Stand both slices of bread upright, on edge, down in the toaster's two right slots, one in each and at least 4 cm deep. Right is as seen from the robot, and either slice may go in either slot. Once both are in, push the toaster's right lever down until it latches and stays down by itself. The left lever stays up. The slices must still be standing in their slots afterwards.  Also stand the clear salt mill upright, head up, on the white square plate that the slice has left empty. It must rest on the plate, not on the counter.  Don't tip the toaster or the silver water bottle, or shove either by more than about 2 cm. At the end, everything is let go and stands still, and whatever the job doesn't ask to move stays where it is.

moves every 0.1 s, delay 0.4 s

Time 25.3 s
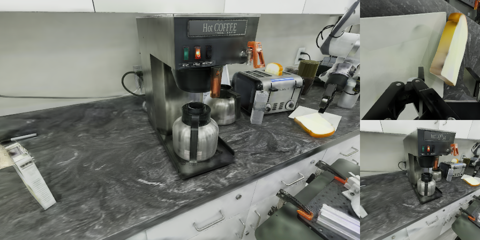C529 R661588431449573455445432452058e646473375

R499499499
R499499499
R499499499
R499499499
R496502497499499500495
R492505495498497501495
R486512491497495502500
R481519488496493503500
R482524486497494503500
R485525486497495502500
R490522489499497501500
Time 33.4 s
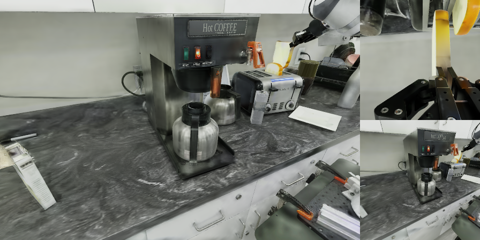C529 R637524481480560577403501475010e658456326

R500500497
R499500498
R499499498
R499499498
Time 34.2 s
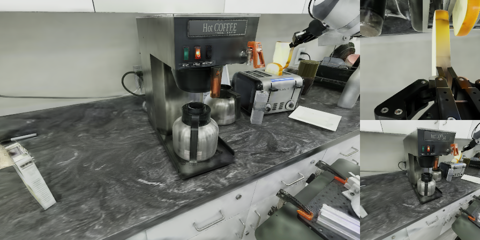C529 R637524481480561577403501475010e657456325

hold
hold
hold
R500503498
R501504498501500500490
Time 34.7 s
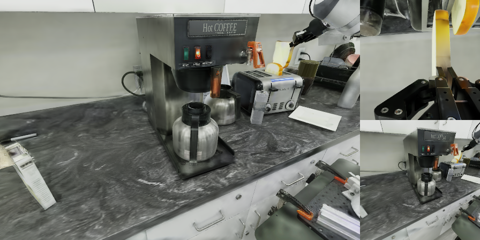C529 R637523481480560577403500474010e657456325

R502508497502500501490
R504510496503500501490
R504513497504499500490
R504516497504499500490
R502521499502499499490
R501526502499500498490
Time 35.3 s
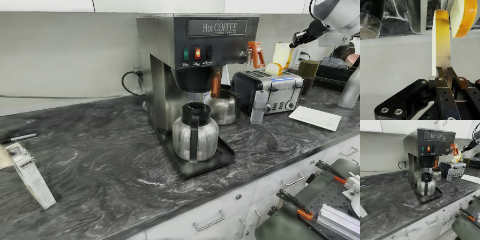C529 R637525480479561577403499474010e658456325

R500532505495500497490
R501536508492500495490
R502537510492500494490
R501535512492500494490
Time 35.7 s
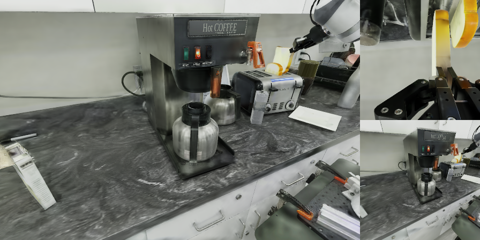C529 R638531479478561576404498474010e662457327

R500525513495500494490
R501515512498500495490
R501506511500500496490
R502500510501500496490
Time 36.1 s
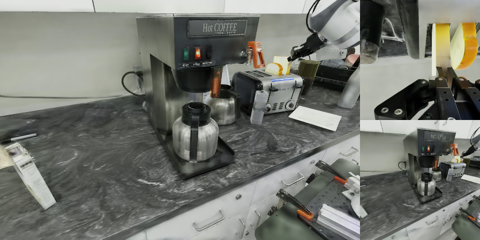C529 R637541478478566571404496474010e661457331

R503497510501500497528
R503497509501500497528
R503496509501500497527
R504496509502500497518
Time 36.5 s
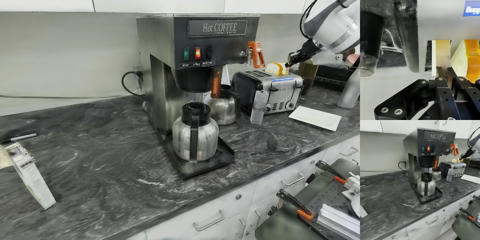C529 R637548479479570569404497474010e658457335

R504497508501500497510
R503498506
R502499504
R501500502
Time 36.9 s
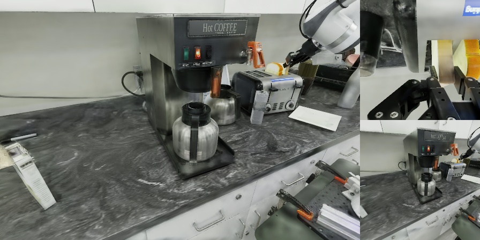C529 R637547479479570569404497474032e658457336

hold
hold
hold
hold
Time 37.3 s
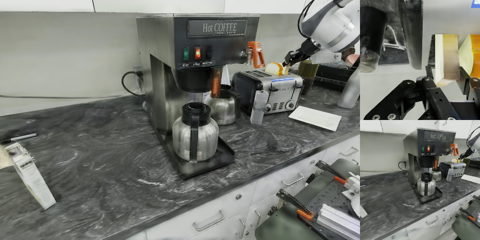C529 R637547481481570569403500474038e656457337

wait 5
R500497497
R501495494
R503488488
R504484482
R505484472498500500485
R506487464496500499485
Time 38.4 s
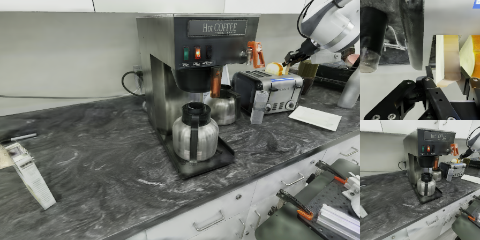C529 R638547481481570569403500474038e655456337

R506500450489501497470
R506513439483501495479
R506528433478501494477
R506538432476502493484
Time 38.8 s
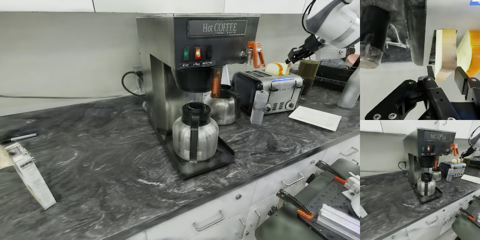C529 R639542478482570569404501473030e655456331

R505544446480503494493
R504547460485503494500
R502547476491503496500
R501547487495503497500
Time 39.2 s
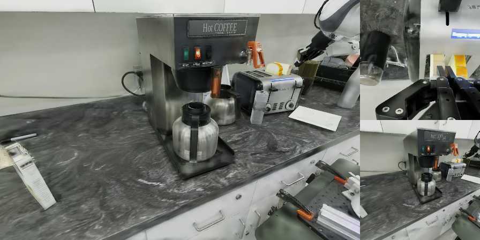C529 R641545463484582555404500472003e653455320

R502545494497503497500
R502544500499503498500
R501544502
R501543502
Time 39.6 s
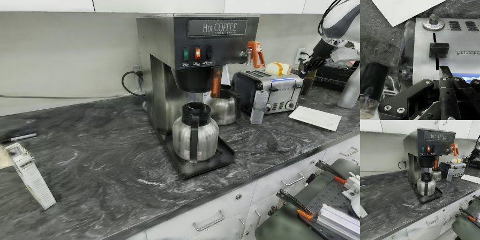C529 R641556452487589543404500472000e651455317

R501542502
R502542501
R502537501
R502534501501501497500
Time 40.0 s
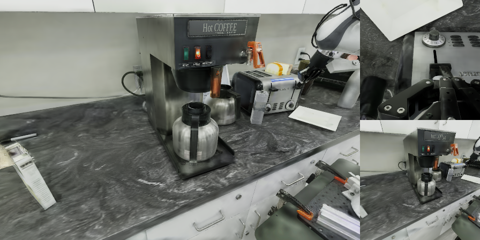C529 R641567451488591541404500473000e649454323

R502530501501501497500
R502528501500501496500
R502525500500501496500
R503523499499501496500
